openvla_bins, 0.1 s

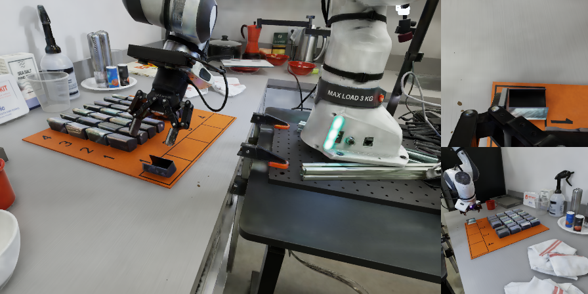R -154 -14 551, -30 94 -17, -92 -24 29, 88. Camera 350, 5 -87 -50

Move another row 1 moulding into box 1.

125 123 136 140 131 124 255
